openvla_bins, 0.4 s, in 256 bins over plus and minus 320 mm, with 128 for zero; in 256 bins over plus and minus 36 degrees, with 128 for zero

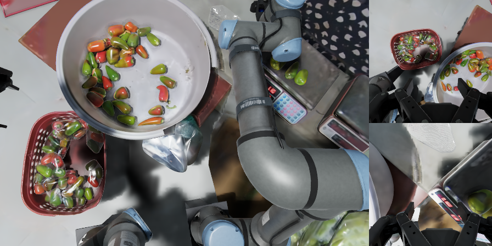R 254 -279 982, -9 18 98, 99 -9 11, 85. L -420 -38 622, -7 15 99, 20 -97 16, 88. Camera 1290, 9 -18 -98

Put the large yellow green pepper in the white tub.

170 134 139 128 129 133 247 128 128 128 128 128 128 254
